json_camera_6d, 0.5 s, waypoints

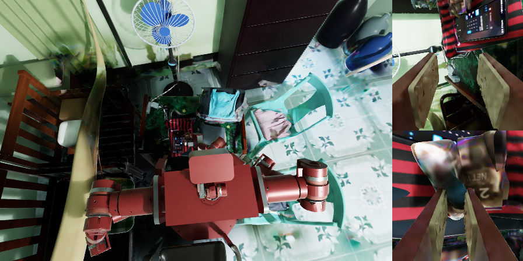R -36 77 1412, -46 -14 88, -7 -98 -20, 12. L -195 179 1262, 18 -62 76, -13 75 65, 28. Camera 1453, -1 -36 -93
{"right": {"position": [-0.036, 0.077, 1.412], "rotation": [-0.887, 0.155, -0.435, -0.074, -0.978, -0.197], "gripper": 0.012}, "left": {"position": [-0.195, 0.179, 1.262], "rotation": [0.974, 0.220, -0.054, -0.134, 0.749, 0.649], "gripper": 0.028}}

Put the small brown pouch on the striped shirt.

{"right": {"position": [-0.036, 0.077, 1.412], "rotation": [-0.887, 0.155, -0.435, -0.074, -0.978, -0.197], "gripper": 0.037}, "left": {"position": [-0.195, 0.179, 1.262], "rotation": [0.974, 0.219, -0.052, -0.134, 0.749, 0.649], "gripper": 0.028}}
